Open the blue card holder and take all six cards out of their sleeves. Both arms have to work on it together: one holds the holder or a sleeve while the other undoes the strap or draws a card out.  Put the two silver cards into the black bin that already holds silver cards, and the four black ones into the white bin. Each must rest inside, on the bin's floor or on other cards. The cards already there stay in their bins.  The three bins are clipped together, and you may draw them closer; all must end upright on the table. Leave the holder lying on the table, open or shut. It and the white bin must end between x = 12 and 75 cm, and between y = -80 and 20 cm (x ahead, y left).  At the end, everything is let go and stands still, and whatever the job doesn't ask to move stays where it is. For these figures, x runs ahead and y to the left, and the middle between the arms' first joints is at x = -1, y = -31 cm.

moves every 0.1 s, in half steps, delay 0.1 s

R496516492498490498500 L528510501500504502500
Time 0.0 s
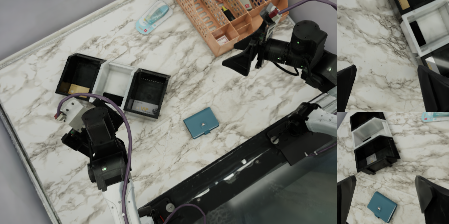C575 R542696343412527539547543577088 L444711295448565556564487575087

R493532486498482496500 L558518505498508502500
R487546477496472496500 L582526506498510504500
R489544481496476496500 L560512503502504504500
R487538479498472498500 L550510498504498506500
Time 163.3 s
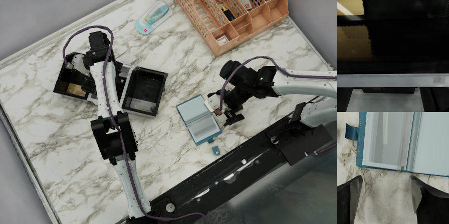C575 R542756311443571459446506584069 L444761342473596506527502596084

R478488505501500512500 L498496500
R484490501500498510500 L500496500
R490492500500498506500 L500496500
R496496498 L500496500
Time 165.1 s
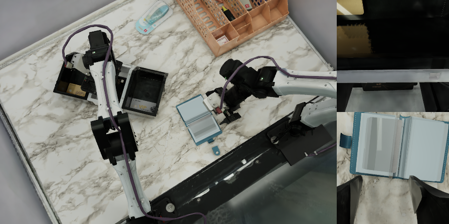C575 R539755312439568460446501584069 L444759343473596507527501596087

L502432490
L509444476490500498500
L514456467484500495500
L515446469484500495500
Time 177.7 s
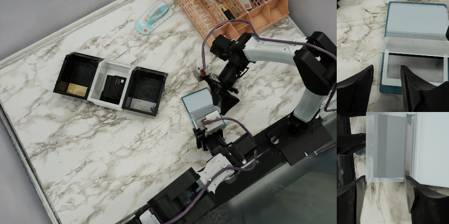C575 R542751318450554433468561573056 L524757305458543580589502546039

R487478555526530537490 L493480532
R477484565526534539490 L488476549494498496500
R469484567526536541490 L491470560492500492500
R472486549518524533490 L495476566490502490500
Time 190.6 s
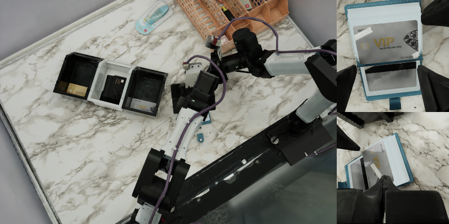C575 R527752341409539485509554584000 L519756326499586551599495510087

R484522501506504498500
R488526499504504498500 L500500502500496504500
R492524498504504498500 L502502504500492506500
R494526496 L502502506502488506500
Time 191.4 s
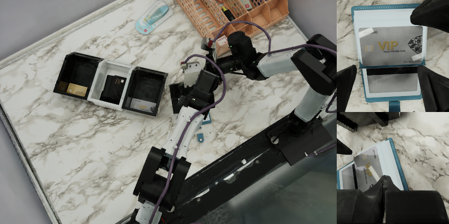C575 R524756342408537486508552585000 L518756327494585552598497517087

R503524488500502494500 L506502502500494508500
R505520488500502494500 L504500500500496508500
R505520486500502494500 L504500500500498506500
R505520486500502494500 L506500500
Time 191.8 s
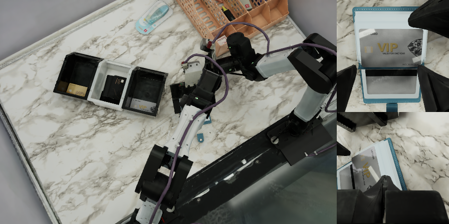C575 R523757342408537486508552585000 L518757327491585551598499520087

R507520486500502494500 L506500500
R507520486498502492500 L506500500
R509518488496500492500 L504500500
R509518488494500492500
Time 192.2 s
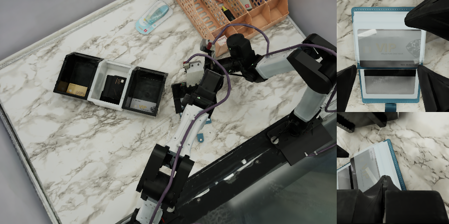C575 R523757342408536488508550586000 L519757328489585551598500520087

R511518488494500492500
R511516488494500494500
R511516488494500494500
R511516488494500494500
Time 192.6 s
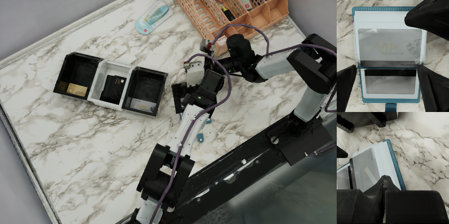C575 R523758342408537488509549587000 L519757327488585551598501521087

R509516488494500492500
R508514490494500494500
R508514490494500494500
R508512490494500494500
R508514490494500494500
R508514490494500494500
R508512490494498494500
R508512490494498494500
R508512490494500494500
R508512490494500494500
R508512490494500494500
R508512490494500494500
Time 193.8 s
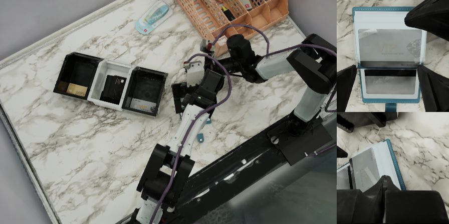C575 R523758342408537489509549587000 L519757328488585551598501521087

R508512490494500494500
R508512490494500494500
R508512490494500494500
R508512490494500494500
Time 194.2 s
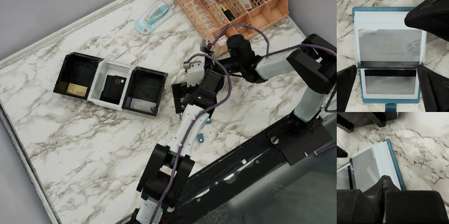C575 R523758342408537489509549587000 L519757328488585551598501521087

R508512490494500494500
R508512490494500494500 L504504500
R508512490494500494500 L508508500
R508512490494500494500 L508506500
R508512490494500494500 L508504500
R508512490494500494500 L506500502
R508512490494500494500 L506498502
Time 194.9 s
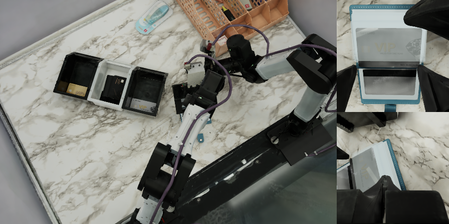C575 R523758342408537489509549587000 L519758327488586550598502520087

R508512490494500494500 L504498502
R508512490494500494500 L504498502
R508512490494500494500 L504498504
R508512490494500494500 L502498504
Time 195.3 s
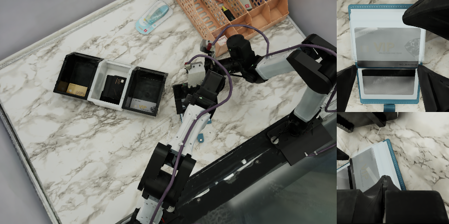C575 R523758342408537489509549587000 L520758327488585551598501520087

R506512490494500494500
R508512490494500494500
R508512490494500494500
R508512490494500494500
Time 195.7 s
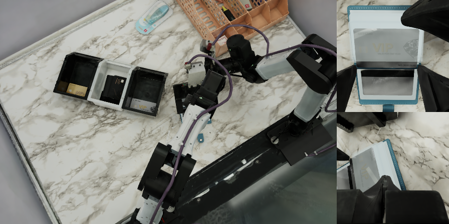C575 R523758342408537489509549587000 L520758327489585551598501520087

R508512490494500494500
R508512490494500494500 L498500498
R508512490494500494500 L496502498
R508512490494500494500 L496504498
R508512490494500494500 L496506498
R508512490494500494500 L494510496
R508512490494500494500 L494512494
R508512490494500494500 L494512496
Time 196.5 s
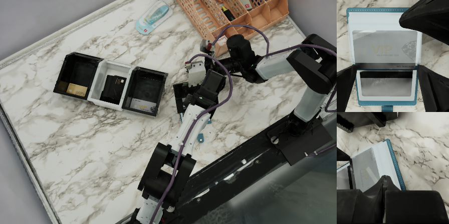C575 R523758342408537489509549587000 L520757328489585552598500520087

R508512490494498494500 L492514494
R508512490494500494500 L490514494
R508512490494500494500 L490514494
R508512490494498494500 L490514492
R508512490494498494500 L492514492
R508512490494498494500 L490514492
R508512490494500494500 L490514492
R508512490494498494500 L492514492
R508512490494498494500 L494512492
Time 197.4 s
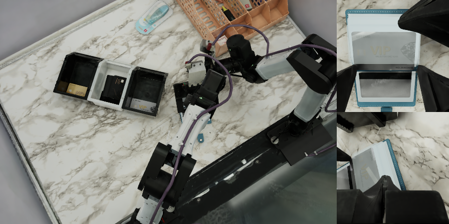C575 R523758342408537489509549587000 L521758329489584553598500520087

R508512490494498494500 L494510492
R508512490494498494500 L494510494
R508512490494498494500 L494510492
R508512490494498494500 L496508492
R508512490494498494500 L496508492
R508512490494498494500 L496508492
R508512490494498494500 L496508494
R508512490494498494500 L496508494
R508512490494498494500 L496508492
R508512490494498494500 L496508492
R508512490494498494500 L496508492
R508512490494498494500 L496506492
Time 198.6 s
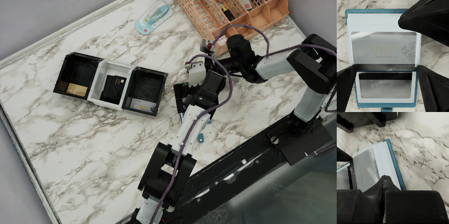C575 R523758342408537489509549587000 L521758328489584553598500520087

R508512490494498494500 L498506492
R508512490494498494500 L498502492
R508512490494498494500 L498496492
R508512490494498494500 L496496492
R508512490494498494500 L492494490
R508512490494498494500 L492496490
R508512490494498494500 L494496490
R508512490494498494500 L494496490
R508512490494498494500 L494496490
R508512490494498494500 L494496490
R508512490494498494500 L494494490
R508512490494498494500 L494496490
R508512490494498494500 L494496490
R508512490494498494500 L494496490
R508512490494498494500 L494496492
R508512490494498494500 L496496492
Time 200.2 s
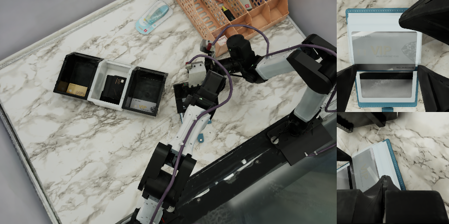C575 R523758342408537489509549587000 L520758328489584553598501520087

R508512490494498494500 L498496496
R508512490494498494500 L502492504
R506512490494498496500 L505482518510498496500
R508510490494498496500 L505480522512498497500
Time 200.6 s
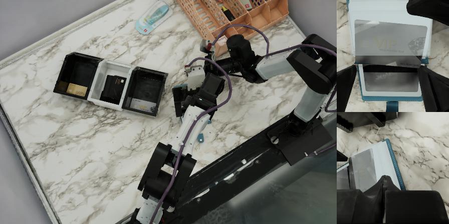C575 R523758342408537489509549587000 L519760324488587547598503519087

R508512490494498496500 L505480524512498497500
R506510490494498496500 L507476512510498496500
R506510490494498496500 L510474502510498496500
R508510490494498496500 L510474500510498496500
R508510490494498496500 L504472498510514492500
R508510490494498496500 L500472496509528488500
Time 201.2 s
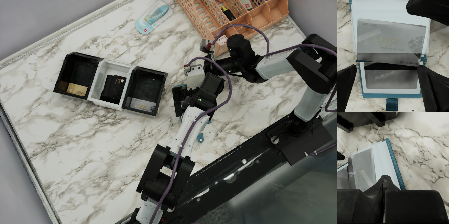C575 R523758342408537489509549587000 L519758324489586549598502519087

R508510490494498496500 L502480502507528488500
R506510490494498496500 L509484518509522488500
R506510490494498496500 L521490529508516490500
R506510490494498496500 L525500525506514494500
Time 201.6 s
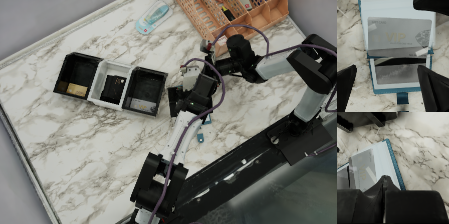C575 R523758342408537489509549587000 L516755323494586551599499512087

R506510490494498496500 L523502521504510494500
R508510490494498496500 L521502519504508494500
R508510490494498496500 L521502519504508494500
R506510490494498496500 L519502519504506494500
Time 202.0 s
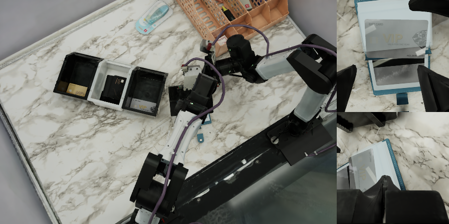C575 R523758342408537489509549587000 L517755323496586551600499510087

R506510490494498496500 L519502519504506494500
R508510490494498496500 L519502519504506494500
R506510490494498496500 L517502519504506496500
R508510490494498496500 L513502515
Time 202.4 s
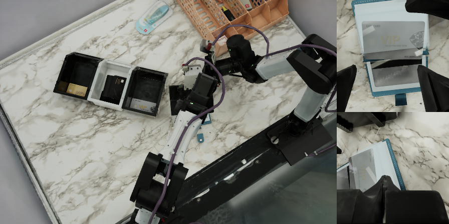C575 R523758342408537489509549587000 L518755324498586552600497508087

R506510490494498496500 L510500510
R506510490494498496500 L506496506
R508510490494498496500 L504496502
R506510490494498496500
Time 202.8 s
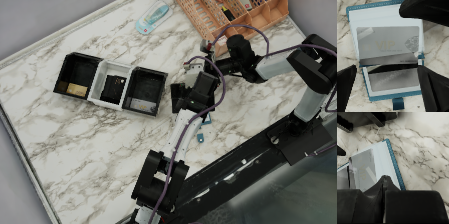C575 R523758342408537489509549587000 L519756326499585553600496507087

R506510490494498496500
R508510490494498496500
R508512490494498496500
R506510490494498496500 L498506496500500498500
R506510490494498496500 L496512496500498496500
R508510490494498496500 L498516496
R506510490494498496500 L496518492
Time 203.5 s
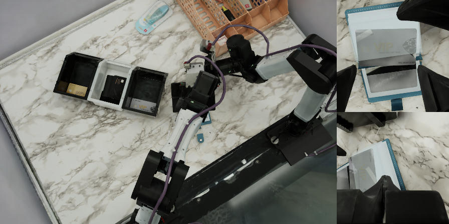C575 R523758342408537489509549587000 L519755327501584554600495507087

R506510490494498496500 L493524488
R506510490494498496500 L493526486
R508510490494498496500 L491526486
R508510490494498496500 L491524486
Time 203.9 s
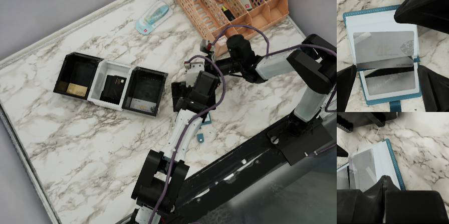C575 R523758342408537489509549587000 L520755327502583555600494506087

R506510490494498496500 L491522484494498500500
R506510490494498496500 L491522484494498502500
R506510490494498496500 L491522484494498502500
R508510490494498496500 L491520486494498502500
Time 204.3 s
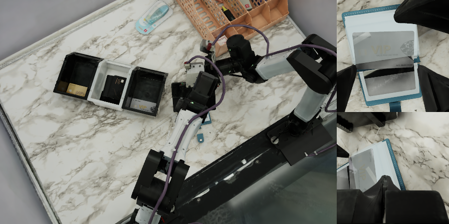C575 R523758342408537489509549587000 L520756327502584555600494506087

R506510490494498496500 L494512492
R506510490494498496500 L496504498
R508510490494498496500
R508510490494498496500
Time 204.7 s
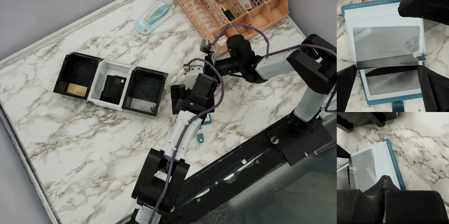C575 R523758342408537489509549587000 L519758325501585553600495507087

R506510490494498496500
R506510490494498496500
R506510490494498496500
R506510490494498496500 L502500500
R506510490494498496500 L504500500500498500500
R506510490494498496500 L506500502500496500500
R508510490494498496500 L508500502
R508510490494498496500 L508500504
R506510490494498496500 L508496504
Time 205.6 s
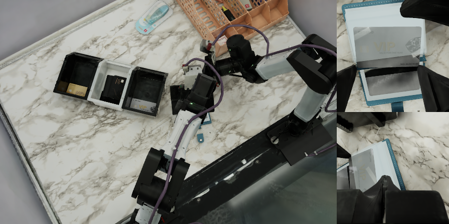C575 R523758342408537489509549587000 L519759325500585552599494508087

R506510490494498496500 L506492504
R506510490494498496500 L506490506
R508510490494498496500 L504490506
R508510490494498496500 L504490506
R508510490494498496500 L504492506
R506510490494498496500 L502492506
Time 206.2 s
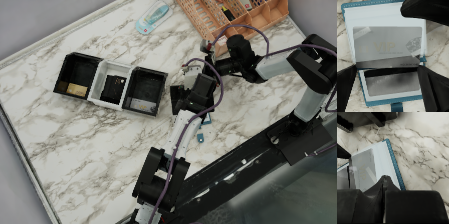C575 R523758342408537489509549587000 L519759326500585552599494509087

R506510490494498496500 L500496502
R506510490494498496500 L500498500
R506510490494498496500
R506510490494498496500
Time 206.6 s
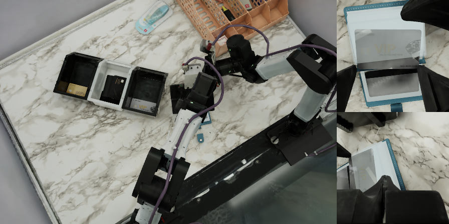C575 R523758342408537489509549587000 L519758326499585553599495510087

R506510490494498496500
R508510490494498496500
R506510490494498496500 L508500498
R506510490494498496500 L512500499
R506510490494498496500 L510500498
R506510490494498496500 L506500500
R508510490494498496500
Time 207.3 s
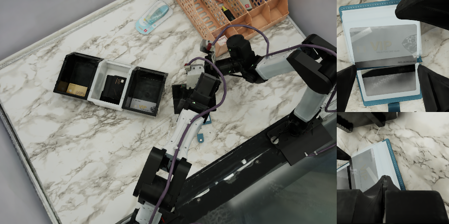C575 R523758342408537489509549587000 L520758326499585553600495509087

R506510490494498496500
R506510490494498496500 L498502500500498502500
R506510490494498496500 L498504500500498506500
R506510490494498496500 L498504500500498508500
R506510490494498496500 L500506500500498510500
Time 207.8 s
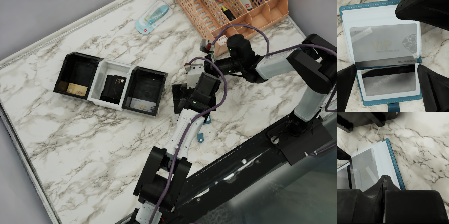C575 R523758342408537489509549587000 L520758326498585553600497509087

R506510490494498496500 L500504498500498508500
R506510490494498496500
R506510490494498496500
R506510490494498496500
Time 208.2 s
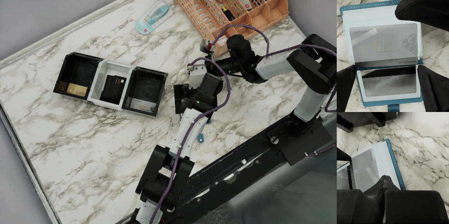C575 R523758342408537489509549587000 L520759326495585553600500510087

R506510490494498496500
R506510490494498496500
R506510490494498496500
R506510490494498496500
R506510490494498496500
R506510490494498496500
R506510490494498496500
R506510490494498496500
R508510490494498496500
R506510490494498496500 L500500502498498500500
R506510490494498496500 L500502504500494500500
R506510490494498496500 L498502506500492500500
R506510490494498496500 L498502506500490500500
R506510490494498496500 L498500506500490500500
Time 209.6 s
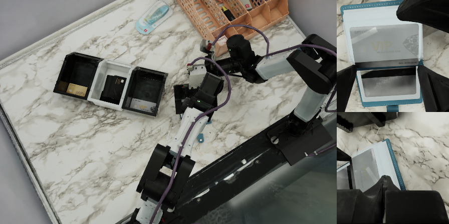C575 R523758342408537489509549587000 L520759326493585552599501512087

R508510490494498496500 L498498508500490500500
R508510490494498496500 L498498504500492500500
R506510490494498496500
R506510490494498496500
